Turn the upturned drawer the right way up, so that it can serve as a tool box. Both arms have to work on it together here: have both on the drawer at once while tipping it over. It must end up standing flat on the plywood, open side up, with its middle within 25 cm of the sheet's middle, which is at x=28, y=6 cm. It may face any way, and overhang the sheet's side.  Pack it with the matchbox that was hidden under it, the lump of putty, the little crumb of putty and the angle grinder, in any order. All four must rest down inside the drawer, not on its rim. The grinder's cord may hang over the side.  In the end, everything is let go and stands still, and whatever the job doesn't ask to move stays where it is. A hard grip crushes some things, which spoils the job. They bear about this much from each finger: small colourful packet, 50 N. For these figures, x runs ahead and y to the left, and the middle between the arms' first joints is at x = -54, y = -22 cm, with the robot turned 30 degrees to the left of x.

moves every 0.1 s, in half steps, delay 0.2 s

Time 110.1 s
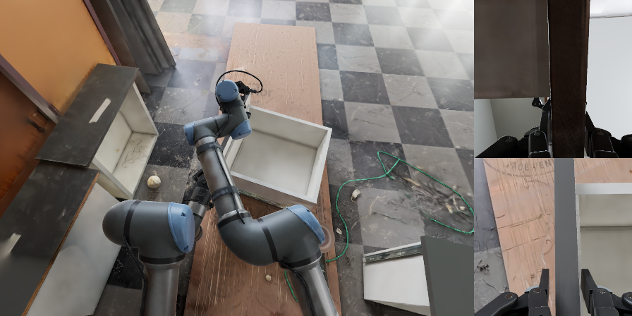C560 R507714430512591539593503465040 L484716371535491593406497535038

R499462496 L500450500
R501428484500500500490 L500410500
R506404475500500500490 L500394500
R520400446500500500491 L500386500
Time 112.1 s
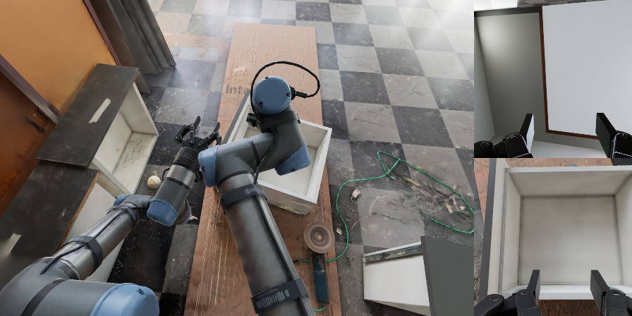C560 R533656367512591539593502465051 L484642371535493593406498535061

R509484480 L500482500
hold
hold
L476482512504496499500
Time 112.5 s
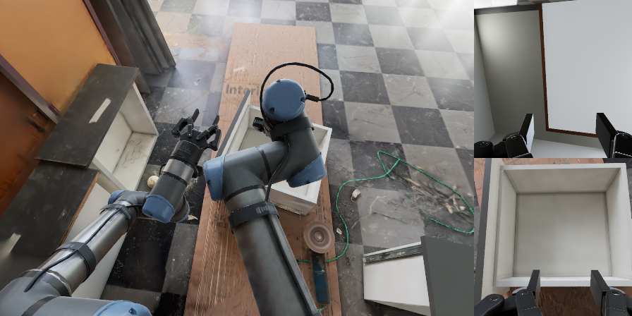C560 R536651360512591539593502465051 L484636371535492593406498535061

L409436541516484499500
L313372573532470499500
L227320580545456501500
L303376550531470501500
L284366527531466505500
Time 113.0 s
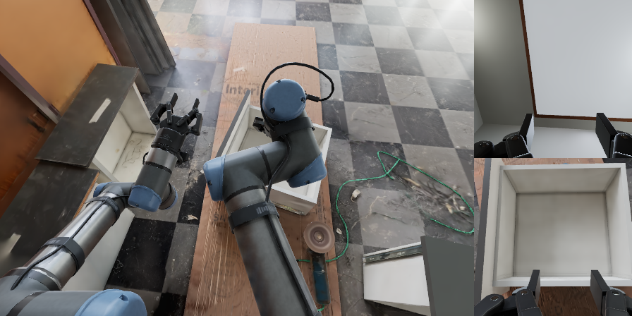C560 R537651359512591539593502465051 L456616381520476595402493519061

L254346505536462508500
L281364501532466509500
L314382477528470510500
L339400467524474510500
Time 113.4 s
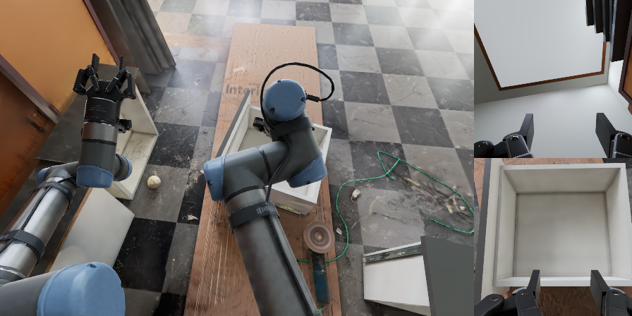C560 R537651359512591539593502465051 L419593384503459591401488498061

L334394462526474510500
L430458481511488504500
L483492497
L500504502
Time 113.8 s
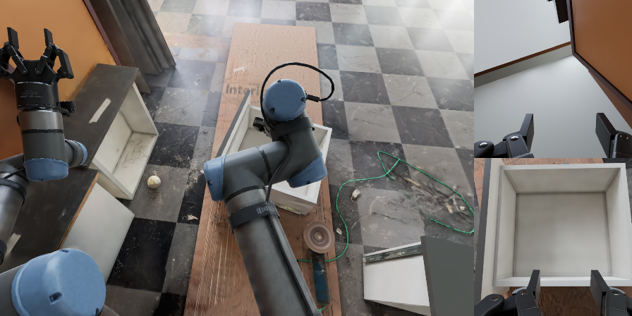C560 R537651359512591539593502465051 L391575379492445583403484480061

hold
hold
R498510498
R493540493496498501500
R485582482490496502500
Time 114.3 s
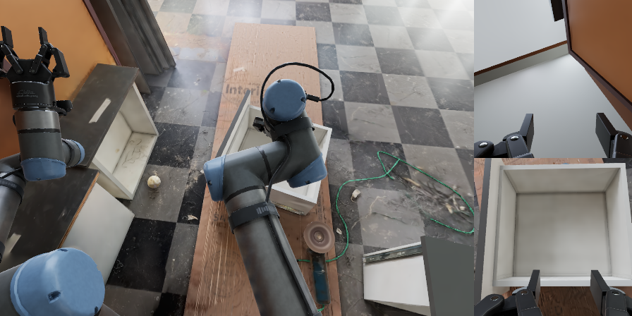C560 R537651359512591539593502465051 L390574378491445583404484479061

R478626467484492503500
R476666449480490503500
R474692427476488504500
R477712405474486504500
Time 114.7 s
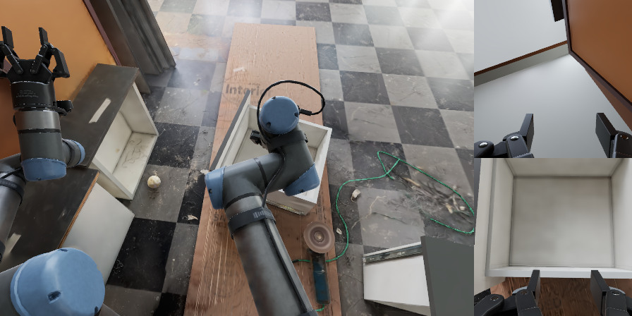C560 R534667355510594533595501467051 L390574378491445583404484479061

R481720380470486505500
R489720356470486505500
R498710334468486505500
R505696319470486505500
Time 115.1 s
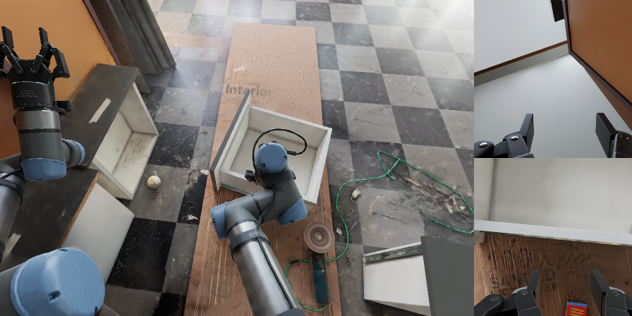C560 R531704336505598518597499475051 L390574378491445583404484479061

R512674312470488505500
R518650311473490506500
R523624316475492506500
R524598332477492506500
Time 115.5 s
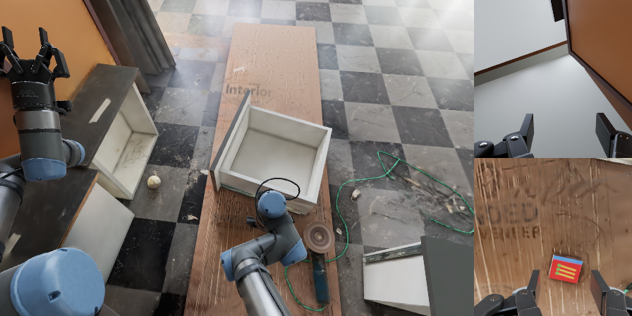C560 R532739303501600499599498484051 L390574378491445583404484479061

R521572357480494503500
R517550392486496502500
R512528433492498501500
R505512471
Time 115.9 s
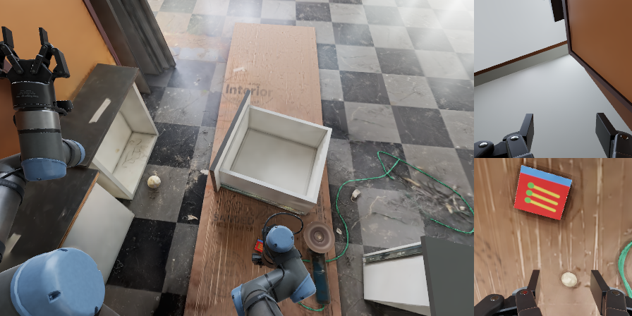C560 R537757272498599484599500488051 L390574378491445583404484479061

R501504494
hold
hold
hold
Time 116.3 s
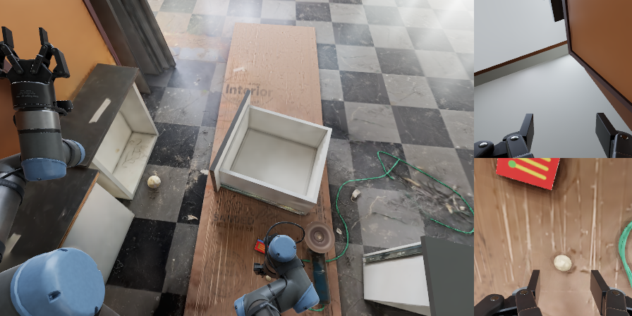C560 R537758268498598483599500489051 L390574378491445583404484479061

R498514498
R497524496
R499534494
R499532494
R499534494
R499522496
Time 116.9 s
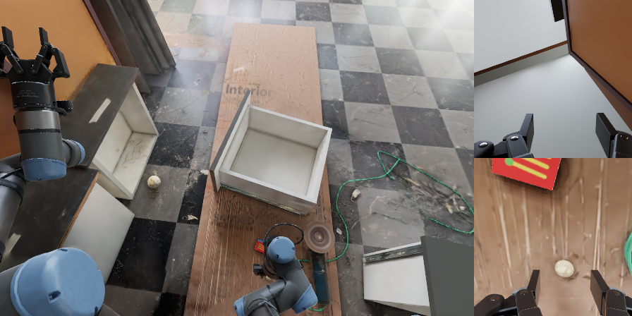C560 R537763267498599483599500489051 L390574378491445583404484479061

R499516496
R499514496
R499510496500500500460
R500504498500500500460
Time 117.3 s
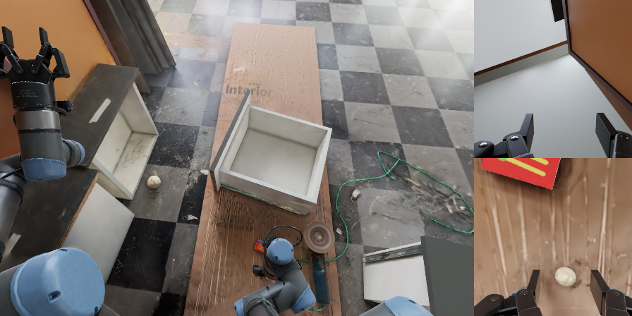C560 R537767267498599483599500489051 L390574378491445583404484479061

R500496500500500500460
R500496500500500500469
R500496500500500500480
R500496502500500500480
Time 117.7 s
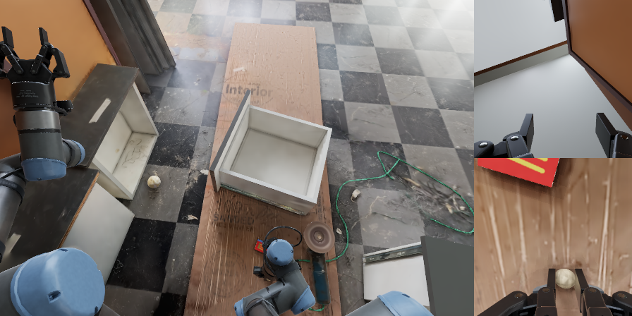C560 R537767266498599483599500489021 L390575378491445583404484479061

R501476504500500500480
R499456506
R500436536500508500490
R501430567500516500490
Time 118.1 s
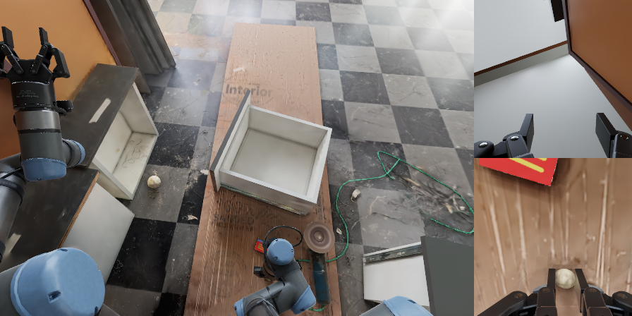C560 R537765266498598482599500489021 L390574378491445583404484479061

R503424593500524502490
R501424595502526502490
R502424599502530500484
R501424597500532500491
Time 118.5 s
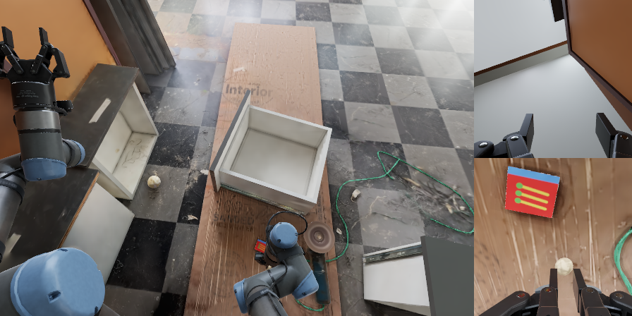C560 R537752278496598483598500479014 L390575378491445583404484479061

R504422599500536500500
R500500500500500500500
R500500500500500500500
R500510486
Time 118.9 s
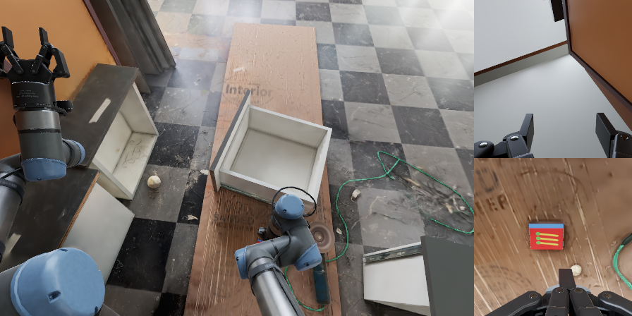C560 R538739295493598484592500461000 L390575378491445583404484479061

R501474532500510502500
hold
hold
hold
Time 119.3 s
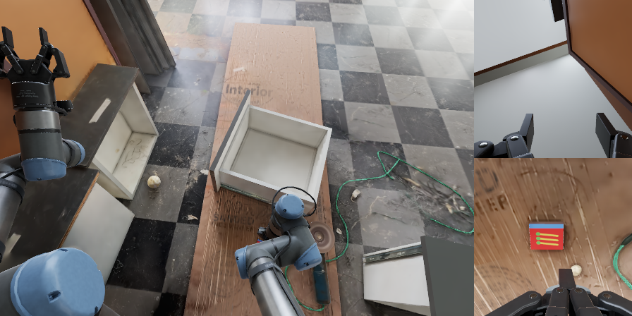C560 R538740294493598484592500462000 L390575378491445583404484479061

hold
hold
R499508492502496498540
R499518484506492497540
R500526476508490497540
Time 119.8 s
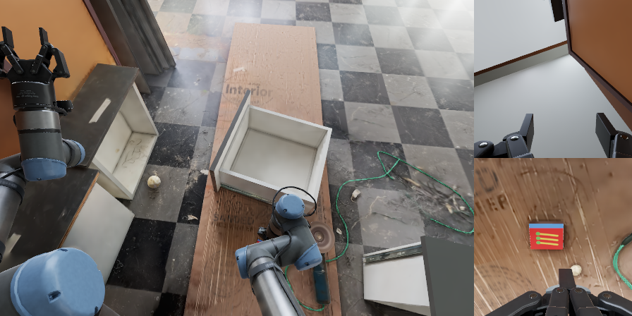C560 R538740294493598484592501462002 L390575378491445583404484479061

R500524478508490499535
R498522478506490499521
R498522478506490499508
R500522478506490499500
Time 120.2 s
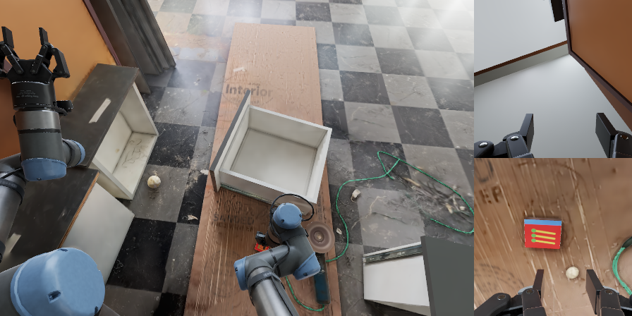C560 R538745290495599487594500467047 L390575378491445583404484479061

R500522478506490499500
R501522480506490499500
R498522478506492497500
R501522480506492497500
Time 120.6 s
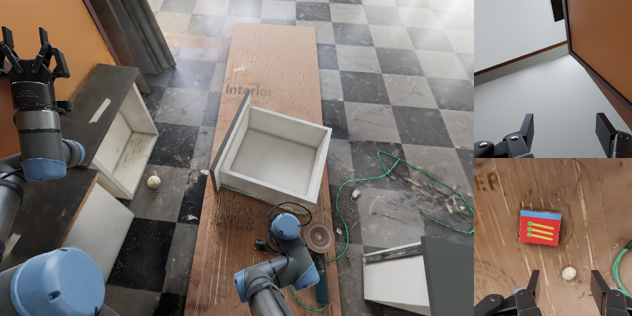C560 R538749286496599490596501473051 L390575378491445583404484479061

R499520480506492497500
R501518484504492499500
R500516486504494499500
R502516488504494499500
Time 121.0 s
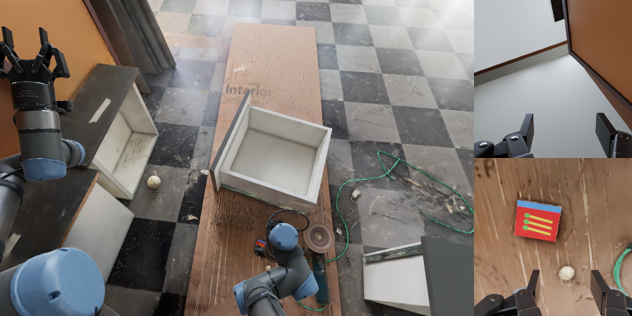C560 R537752283498600494598500478051 L390575378491445583404484479061

R500514488504494499500
R500512488
R500510488502496500500
R500510490
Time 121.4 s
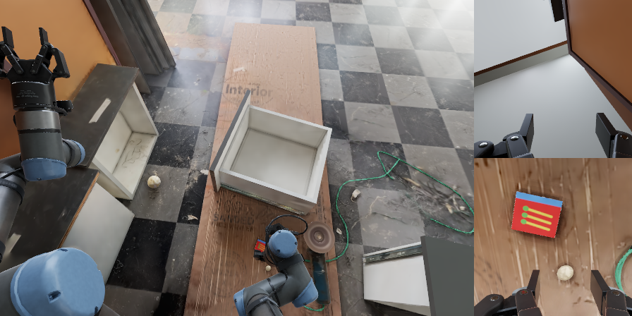C560 R537755281499600496598501482051 L390575378491445583404484479061

R500510490502496498500
R501510492
R501508492502496500500
R501506494
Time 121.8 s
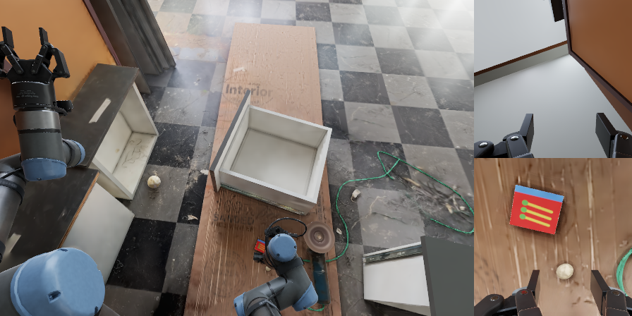C560 R537757279499600497599500484051 L390575378491445583404484479061

R501506494502496500500
R499506494
R499506494
R499504494
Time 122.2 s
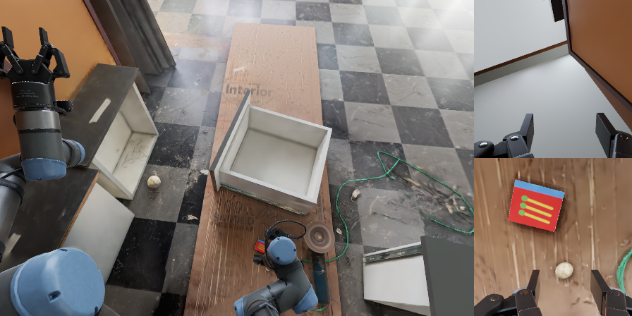C560 R537758278499600498599500486051 L390575378491445583404484479061

R501504494502498500500
R501504496
R501506496
R501506496
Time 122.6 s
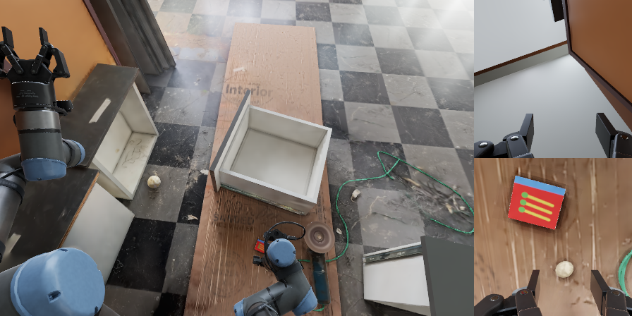C560 R537758277500600499599500487051 L390575378491445583404484479061

R501506494502498500500
R501504494
R499504494
R499504496500498498500
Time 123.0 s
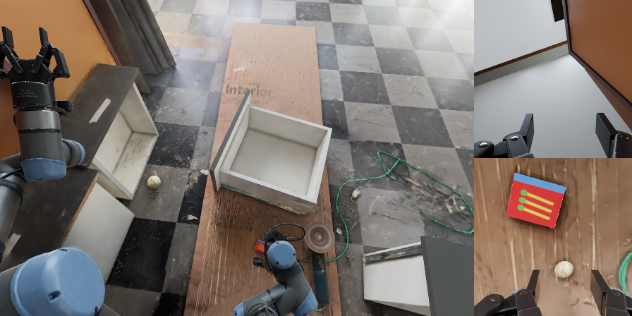C560 R537759277500600500599500488051 L390575378491445583404484479061

R499504496
hold
hold
hold
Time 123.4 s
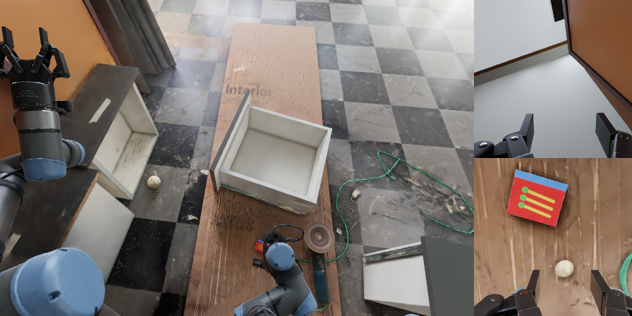C560 R537760276501600500599499489051 L390575378491445583404484479061

hold
R502506500500500500488
R502512500500500500488
R502516498500500500489
R500516498
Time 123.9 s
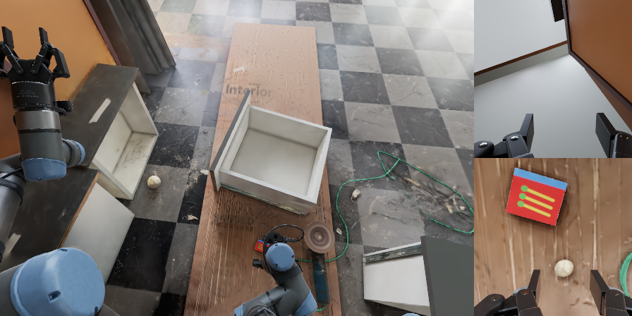C560 R537761276501600500599499489045 L390575378491445583404484479061

R500514498
R500512500
R500510500
R500510500
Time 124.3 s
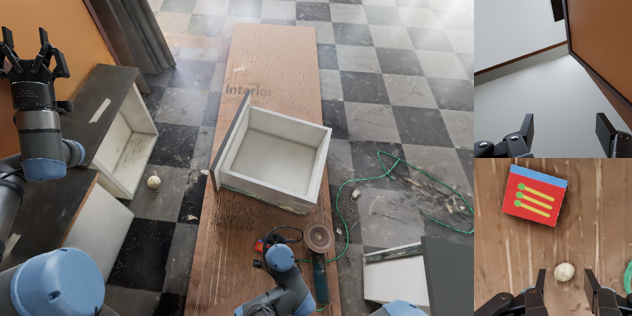C560 R537764276501600500599499489039 L390575378491445583404484479061

R500508498
R500508498
R500506498
R500506500
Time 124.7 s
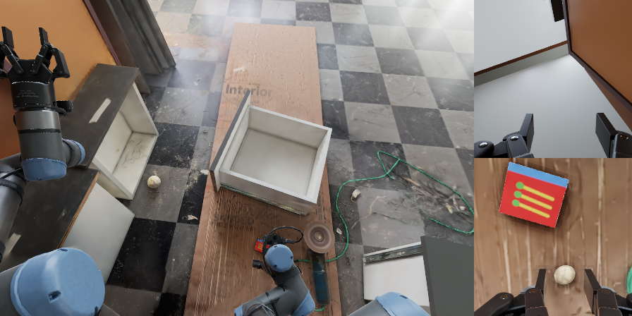C560 R537765276501600500599499489039 L390575378491445583404484479061

R500506500
R500506500
R500506500
hold
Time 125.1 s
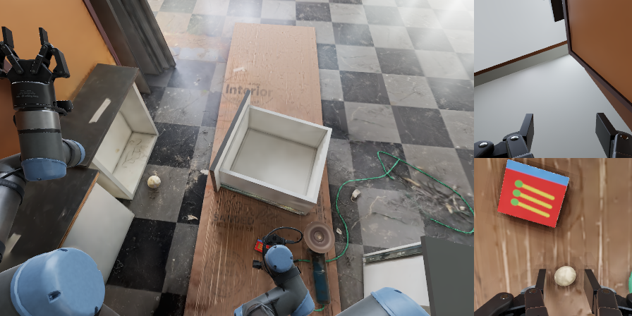C560 R537766275501600500599499489039 L390575378491445583404484479061

R500504500
R500504500
R500506500
R500506500
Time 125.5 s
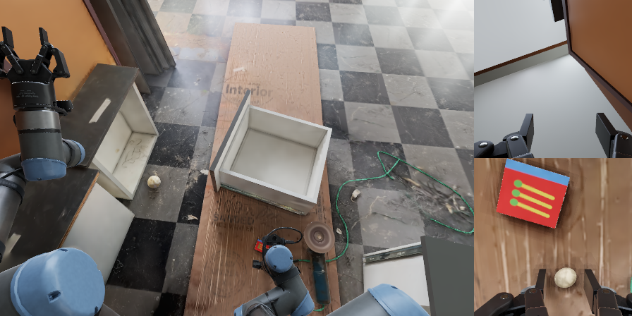C560 R537767275501600500599499489039 L390575378491445583404484479061

R500506500
hold
hold
R500502500
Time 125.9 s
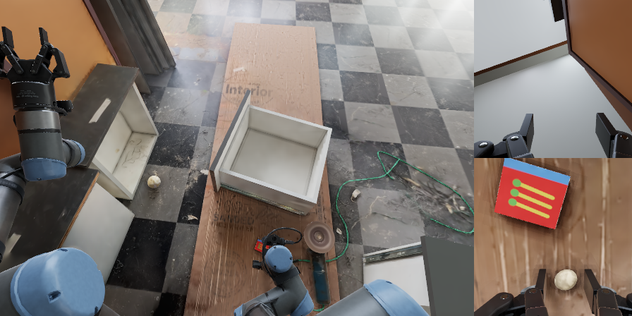C560 R537768275501600500599499489039 L390575378491445583404484479061

hold
hold
hold
hold
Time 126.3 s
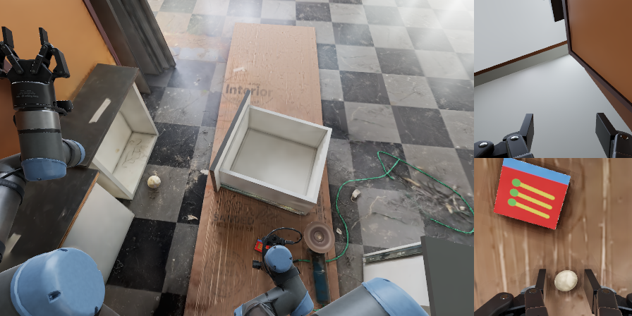C560 R537768275501600500599499489039 L390575378491445583404484479061

R500500500500500500462
R500500500500500500462
R500500500500500500463
R502496498500500500480
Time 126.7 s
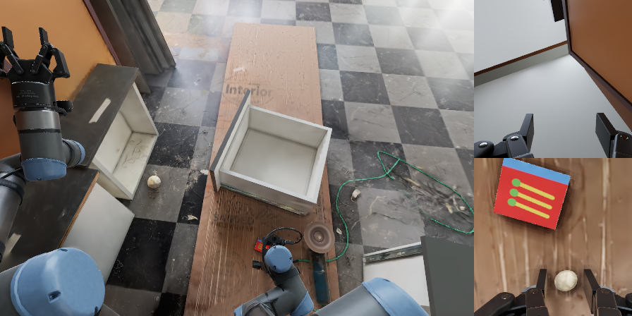C560 R537768275500600500599500489030 L390575378491445583404484479061

R500498500500500500480
R500500500500500500480
hold
hold
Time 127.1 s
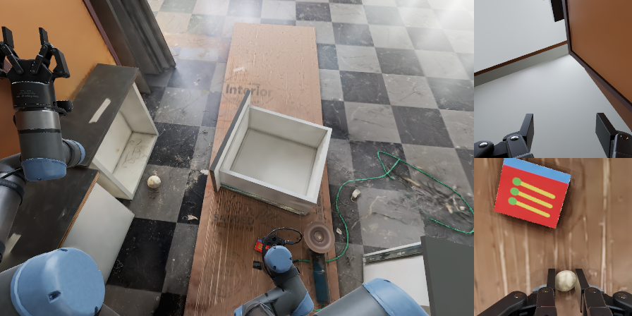C560 R537768275501600500599499489021 L390575378491445583404484479061

hold
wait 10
R500478500
R500454502
R500432536500502502490
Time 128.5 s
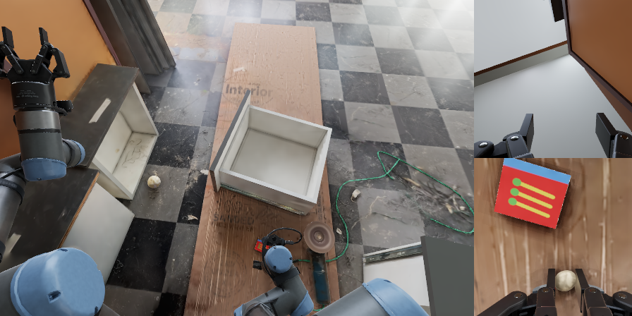C560 R537768275501600500599499489021 L390575378491445583404484479061

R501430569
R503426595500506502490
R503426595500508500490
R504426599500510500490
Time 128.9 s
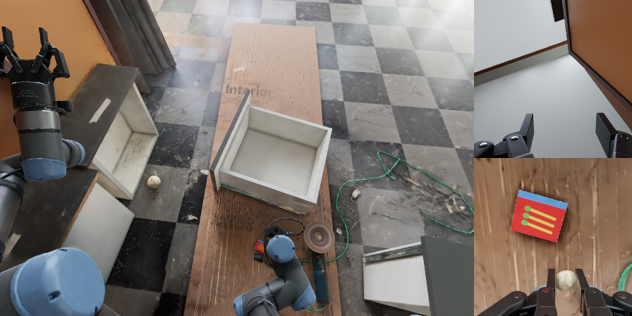C560 R537757283500600500599500488021 L390575378491445583404484479061

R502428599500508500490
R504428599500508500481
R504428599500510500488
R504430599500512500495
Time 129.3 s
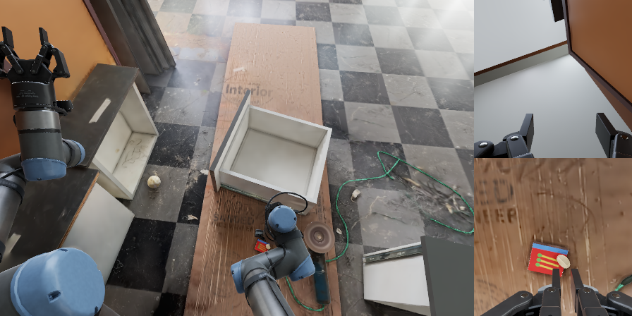C560 R538744301500600500598500482009 L390575378491445583404484479061

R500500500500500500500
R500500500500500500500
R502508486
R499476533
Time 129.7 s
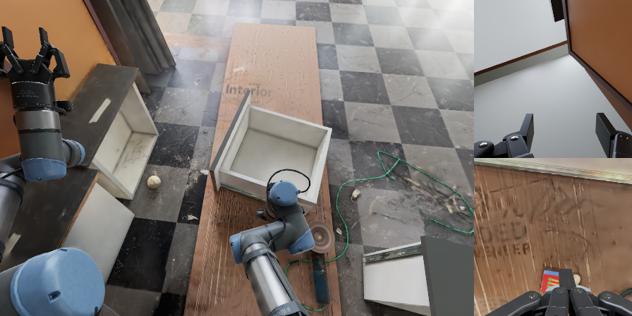C560 R538737311500600500598500478001 L390575378491445583404484479061

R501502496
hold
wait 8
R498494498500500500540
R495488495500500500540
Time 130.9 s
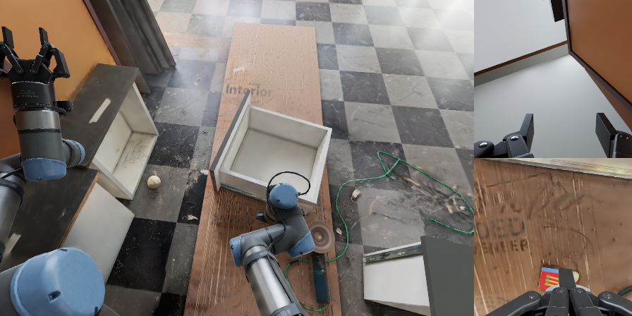C560 R539736312500600500598500478001 L390575378491445583404484479061

R495490497500500500540
R498494498500500500540
R500500500500500500540
R500500500500500500536
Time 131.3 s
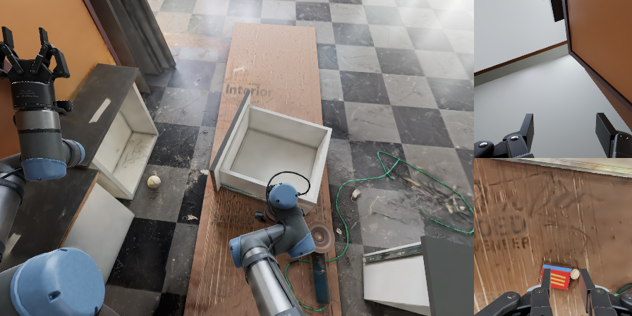C560 R538734312500600500598500478037 L390575378491445583404484479061

R500500502500500500522
R500500502500500500509
hold
hold
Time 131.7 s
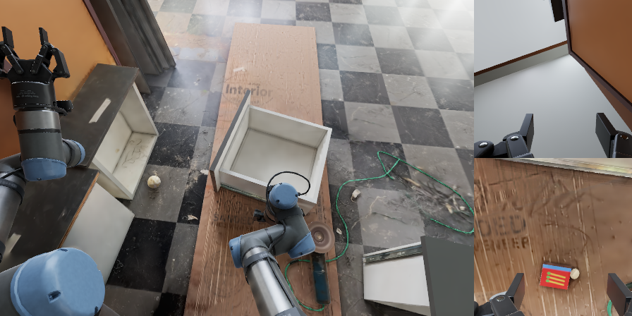C560 R538734312500600500598500478079 L390575378491445583404484479061

R498502498500498500500
R497508496498490498500
R492518491495478495500
R490528485492464491500
R485534484492454491500
R486540478488446490500
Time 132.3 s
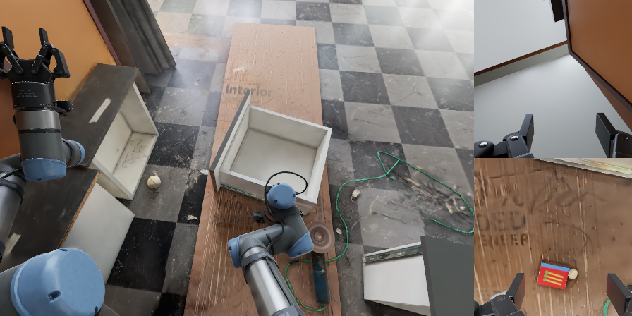C560 R537736311502600498599498486079 L390575378491445583404484479061

R486544476486440488500
R483546472484434486500
R483548472482430489500
R485546470480430489500
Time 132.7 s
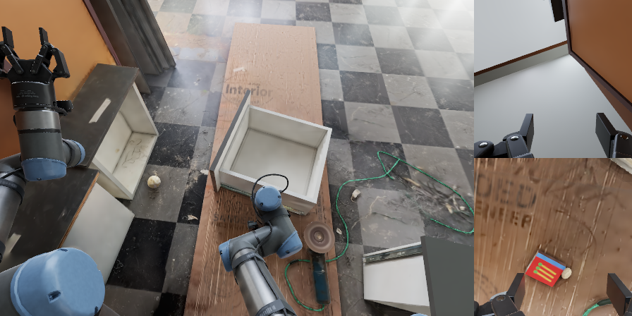C560 R535743308510599493597491521079 L390575378491445583404484479061

R487544470478430489500
R489542471478432489500
R490540473478434489500
R492534475480440491500
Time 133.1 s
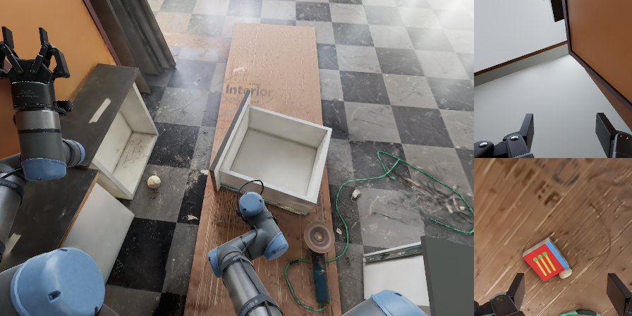C560 R532751303521597488578491562079 L390575378491445583404484479061

R492530477481448493500
R495524483483458495500
R498518486487468496500
R497510492493480497500
